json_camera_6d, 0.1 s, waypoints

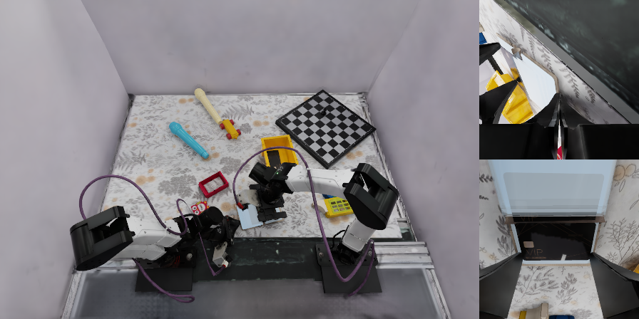R 116 175 980, -22 56 80, -24 -83 51, 84. L -7 235 962, 74 25 63, -66 47 58, 0. Camera 953, -1 -53 -85
{"right": {"position": [0.116, 0.175, 0.980], "rotation": [-0.947, 0.078, -0.310, -0.235, -0.827, 0.510], "gripper": 0.084}, "left": {"position": [-0.007, 0.235, 0.962], "rotation": [0.153, 0.844, -0.514, -0.659, 0.475, 0.583], "gripper": 0.000}}

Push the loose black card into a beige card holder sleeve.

{"right": {"position": [0.112, 0.178, 0.979], "rotation": [-0.947, 0.084, -0.311, -0.241, -0.824, 0.513], "gripper": 0.079}, "left": {"position": [-0.009, 0.237, 0.963], "rotation": [0.146, 0.841, -0.520, -0.657, 0.476, 0.585], "gripper": 0.000}}
